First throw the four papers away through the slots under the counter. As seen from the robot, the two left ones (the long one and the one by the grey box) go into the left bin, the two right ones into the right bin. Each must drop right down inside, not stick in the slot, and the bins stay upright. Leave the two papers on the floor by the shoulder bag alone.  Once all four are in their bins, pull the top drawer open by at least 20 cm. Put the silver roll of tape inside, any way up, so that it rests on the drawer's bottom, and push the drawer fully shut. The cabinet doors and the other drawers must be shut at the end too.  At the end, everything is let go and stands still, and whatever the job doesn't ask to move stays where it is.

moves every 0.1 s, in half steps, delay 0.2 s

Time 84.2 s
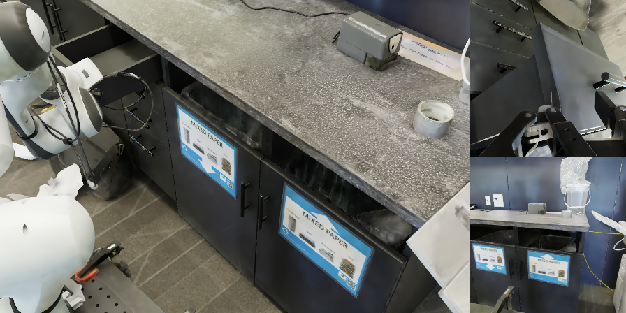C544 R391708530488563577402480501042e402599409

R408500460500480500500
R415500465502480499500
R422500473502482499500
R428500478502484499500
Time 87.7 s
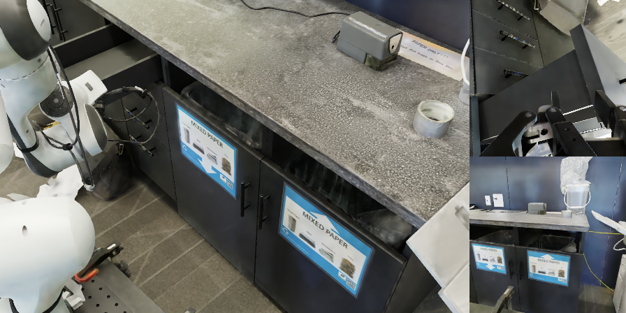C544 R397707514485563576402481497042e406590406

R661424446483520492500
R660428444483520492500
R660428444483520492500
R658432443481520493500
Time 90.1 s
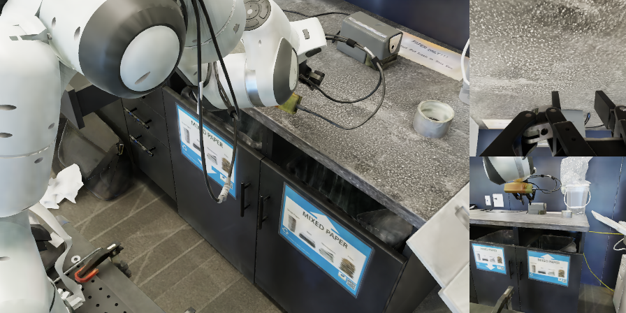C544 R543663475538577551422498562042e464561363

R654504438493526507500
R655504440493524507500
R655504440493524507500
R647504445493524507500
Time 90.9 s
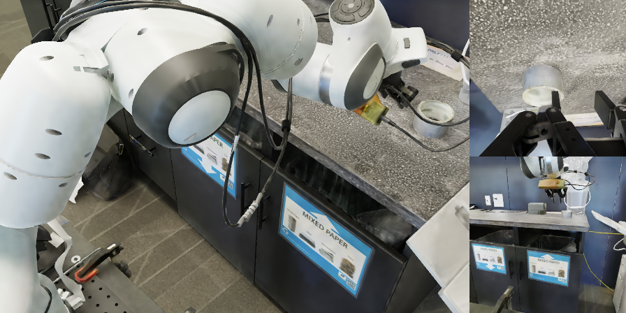C544 R589660455546580537439498579042e479570359

R584508472493512504500
R564508477493510504500
R550510481493508504500
R530510488493506504500
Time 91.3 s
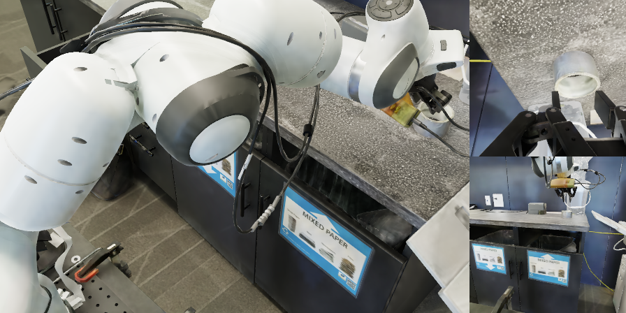C544 R603659450548581533445498583042e484577359

R516510492495504503500
R507510493495504503500
R501510494494502501500
R499510494492502502500
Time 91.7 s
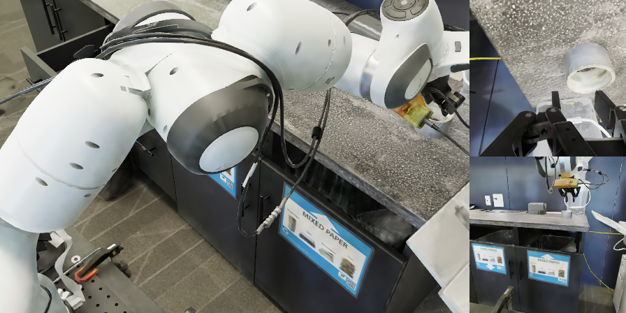C544 R608659449548582532447498585042e486580360

R499510494492502502500
R500508496494502501500
R501504497
hold
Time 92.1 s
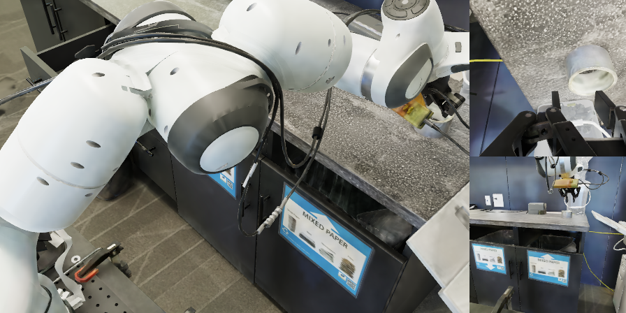C544 R608660449548582531447499585042e487580361

hold
hold
hold
hold
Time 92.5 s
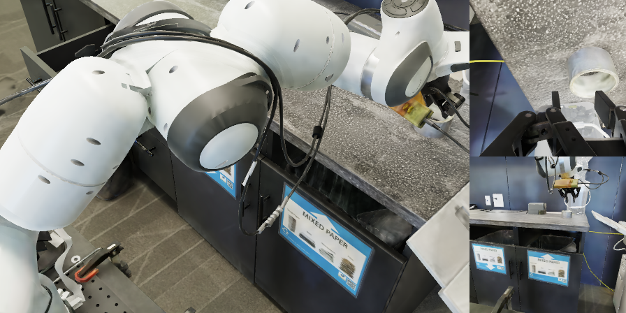C544 R608661448548583529447500585042e486580361

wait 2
R509506506
R517512513503500498500
R534524524504500495500
R545534531505500492500
R555540539507500489500
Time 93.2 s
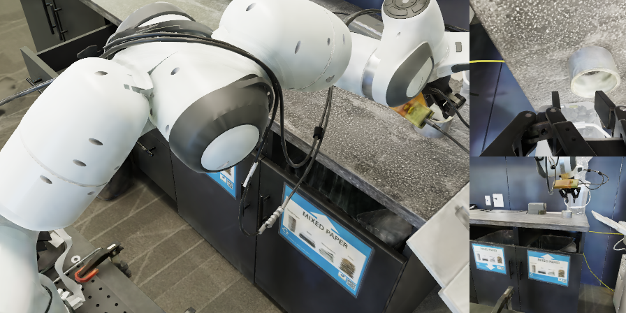C544 R609661449548583529448500585042e487582362

R562542544509500488500
R563540546509498488500
R564536543508498486500
R557536535508498486500
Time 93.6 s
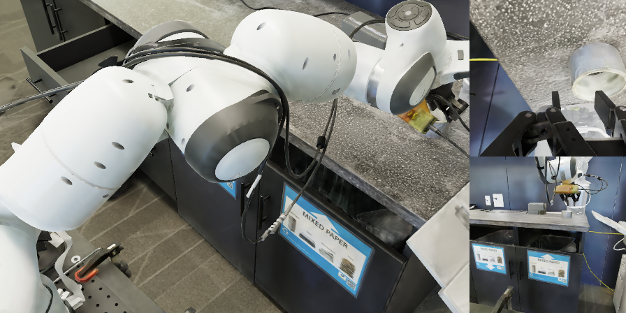C544 R614667453549582530448500585042e490590365

R551538530506498487500
R541536522504498488500
R535534516504496491500
R529532513504496491500
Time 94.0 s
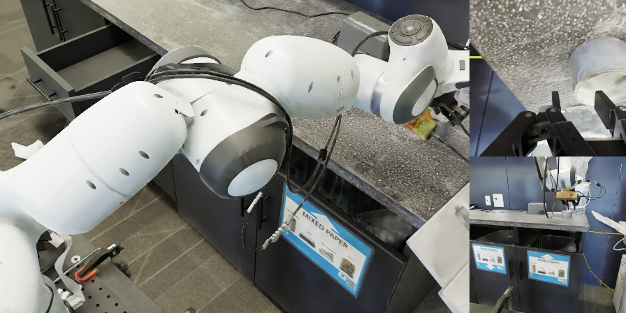C544 R619674457551580532449499586042e493601369

R526530508502496492500
R522524505502496492500
R519520505502496492500
R517510504502496492500
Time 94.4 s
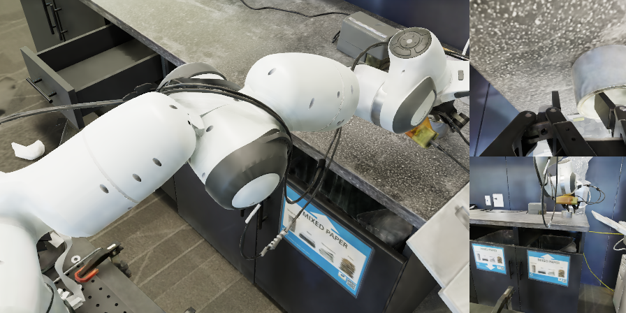C544 R622680459552579532449499586042e495608371

R515502502502496492500
R514496501500496493460
R512494500500496493460
R512494500500494493461
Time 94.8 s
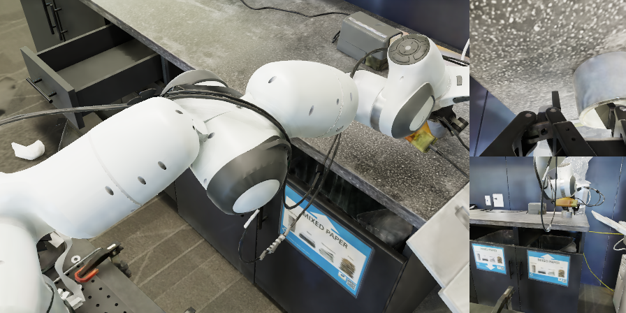C544 R622683459553579532449499586042e495612372

R511496498500494493470
R510498496501496494479
R507500496501498497488
R503502498502498499490
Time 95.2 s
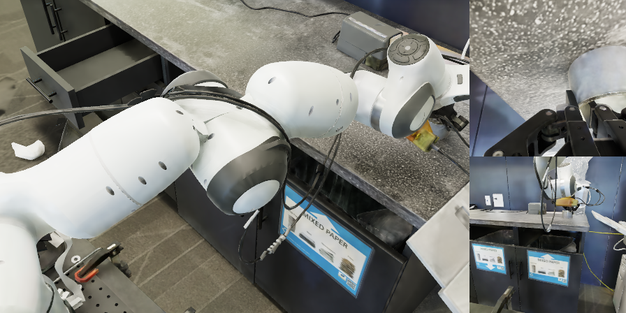C544 R623682460554578533448500585011e495612372

R501502497500500500490
R501502497500500500490
hold
hold
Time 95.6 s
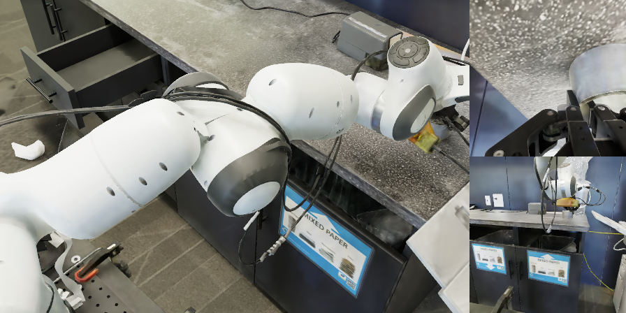C544 R624681459555577534447500585010e495612372

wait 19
R495484503
R491464505
R484442512
R475422517
R460416527498498501491
R445422533499496503491
R421442544499494503491
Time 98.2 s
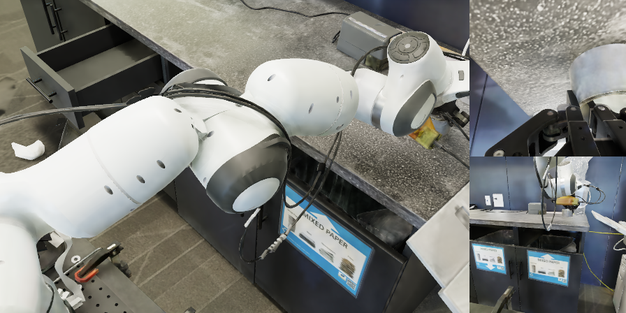C544 R624679460555576534447500585010e495611372

R402458551500490504491
R376470566500486504491
R357474576501484502491
R337474586501480502491
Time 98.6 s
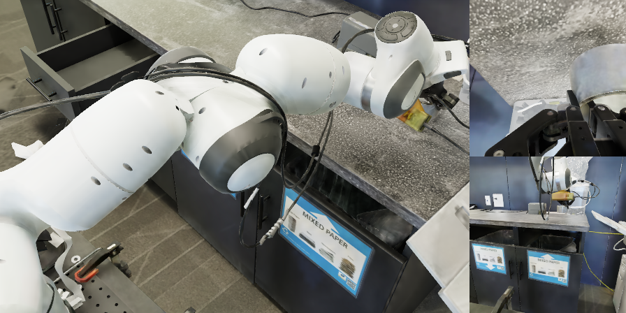C544 R615672467553577537442501581010e491601373

R326472591501480502491
R322472588500478500491
R324470587502478499491
R324470584502478499491
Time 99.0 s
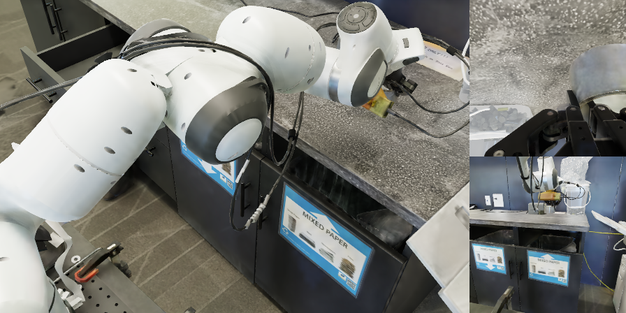C544 R593673482547577543432500574010e486592376

R327470585502478499491
R327470585502478499491
R328470587501478497491
R327472585501476497491
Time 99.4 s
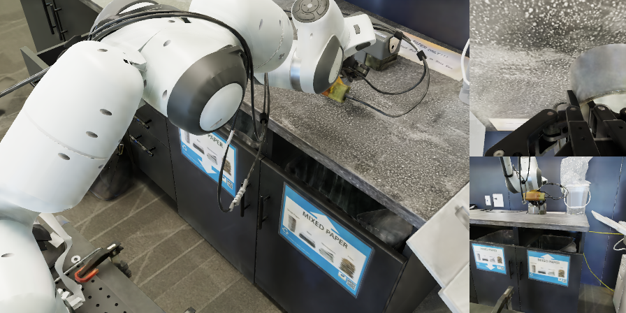C544 R568673497540578549423500564010e478585380

R329474584502476496491
R328474580502476496491
R328476580502476496491
R328478575501476494491
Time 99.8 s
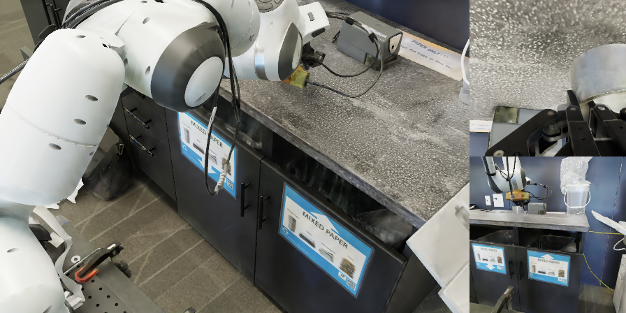C544 R542673510533578553415500552010e471581384

R327478573501476494491
R326480572500476493491
R325480570500476493491
R324482568502474492491
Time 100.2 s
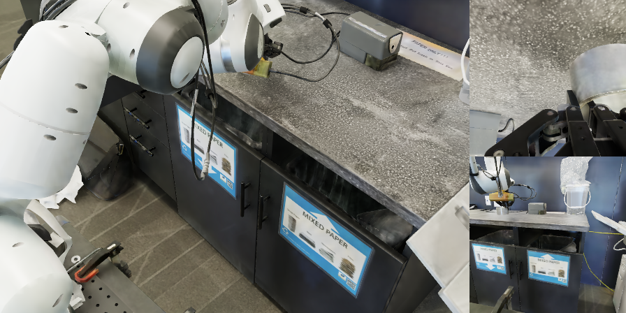C544 R516675522526578557408502539010e463580389

R324482566502474492491
R324484561502474492491
R324488561502474492491
R321492560502474492491
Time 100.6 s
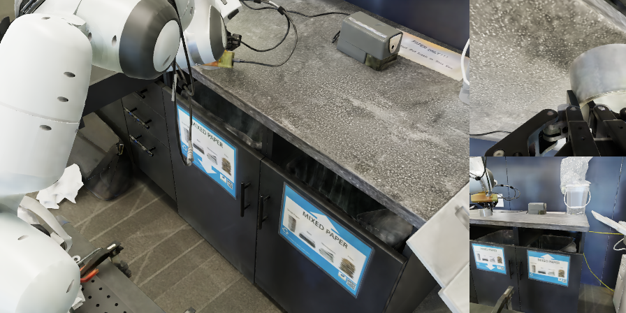C544 R490676532519579559403505524010e455579395

R321496560502474492491
R321500560499474491491
R321502563501474490491
R323502567500474488491
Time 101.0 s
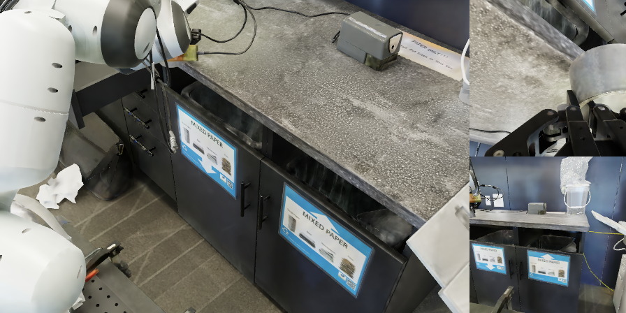C544 R462678539512579560401509509010e446580399

R324504568500474488491
R326504569500474488491
R327504571500474488491
R338502569500474488491
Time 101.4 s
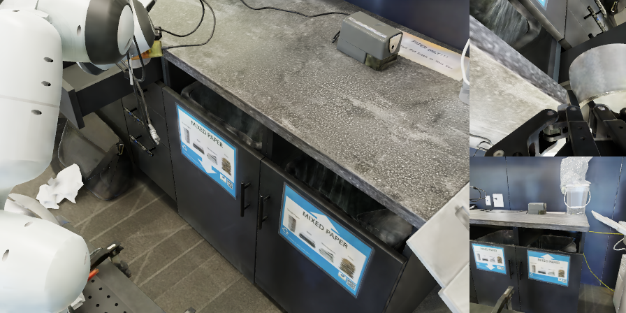C544 R435681544506580560401512494010e436584404

R347500568501476490491
R365500564501478490491
R379498560502480492491
R402506555503484493491
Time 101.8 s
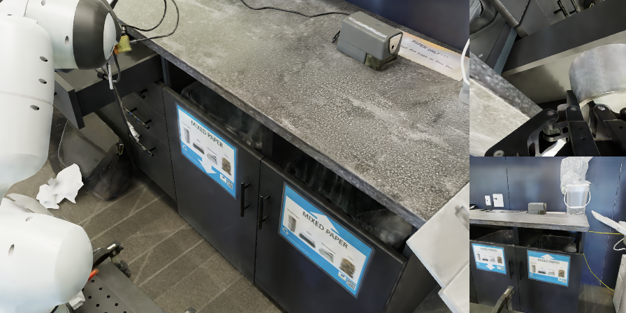C544 R413684550502581559403516482010e429589408

R418514550501486494491
R438532545502490496491
R452546541502494496491
R468558536
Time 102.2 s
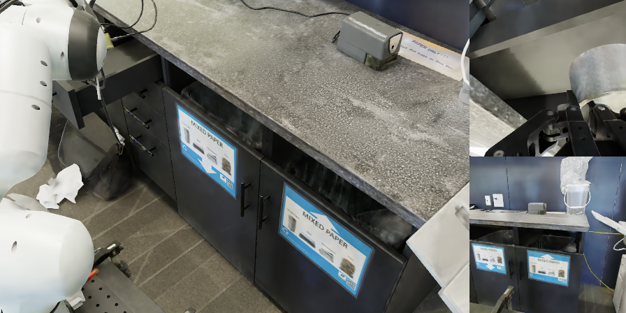C544 R396689554499582558406519472010e423598412

R480566533
R487568532
R492566533506500499491
R489554532509498499491
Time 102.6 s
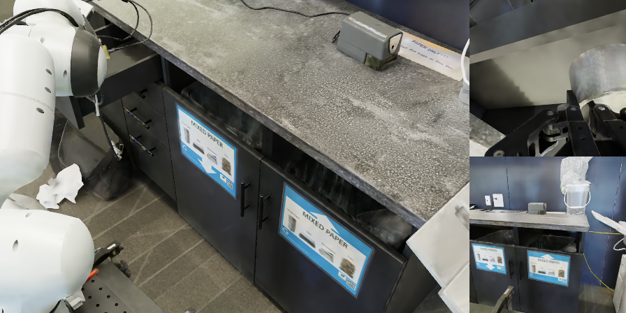C544 R392700555498583556407519470010e420608414

R488542533509498499491
R487528532509498499491
R487518532510500501491
R486510530510500501491
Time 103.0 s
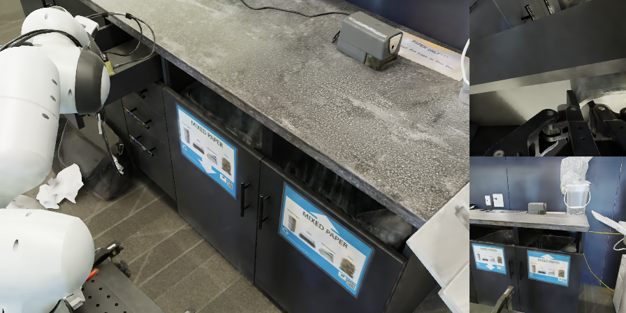C544 R393712556499583555407519469010e420617416

R487508529510500501491
R487500524509500499490
R488498519507500500491
R489498516506500499520
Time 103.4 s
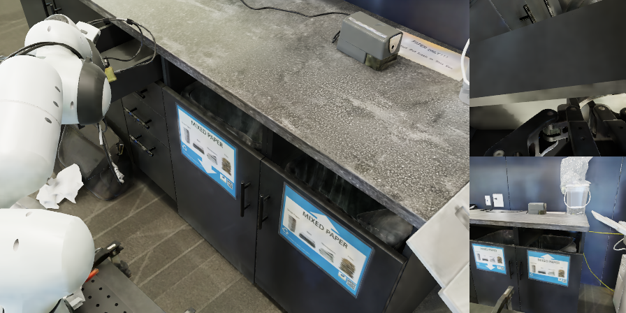C544 R393716557499583556407519470010e419623416

R489498513504500500520
R489498513504500500520
R488492515504500500512
R491486515
